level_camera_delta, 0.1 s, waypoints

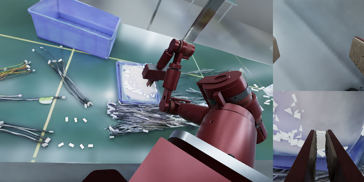R 264 560 504, -1 100 -1, 98 1 19, 8. L -506 805 -176, -40 85 34, 66 1 75, 74. Base. Head -52 62. Camera 654, 25 77 59, 95 -31 0

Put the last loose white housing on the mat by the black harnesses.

R480466498501500500492 L500500499500500500500 B500500500 E502499
